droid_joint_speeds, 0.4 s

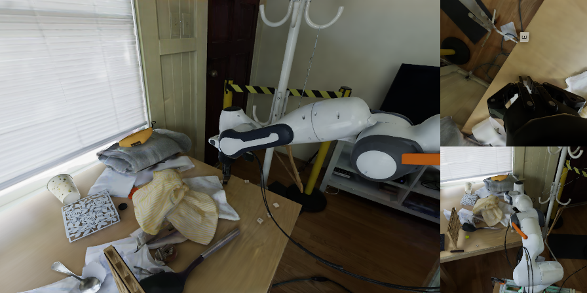R joints 20 68 -5 -52 5 121 -44, 751 240 13, 1 1 -100, -87 49 0, 18. Camera 146 672 642, 72 -47 -52, -52 -85 5

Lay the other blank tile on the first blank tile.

[0.06, -0.51, -0.05, -0.74, 0.04, 0.23, 0.27, 1.00]
